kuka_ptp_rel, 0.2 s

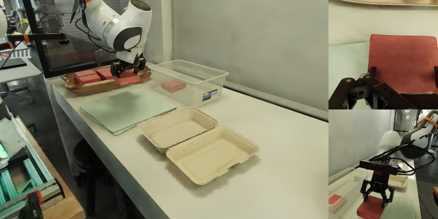R joints -72 48 67 -139 -27 157 111, 502 120 107, 7 54 -84, 99 -15 -2, 78. Camera 25 -689 409, 58 68 -45, 75 -66 -5

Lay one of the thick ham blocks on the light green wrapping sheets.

PTP_REL {A1 -4.82, A2 0.24, A3 0.53, A4 -2.41, A5 -0.55, A6 -0.77, A7 -3.12}
GRIP(37.5)
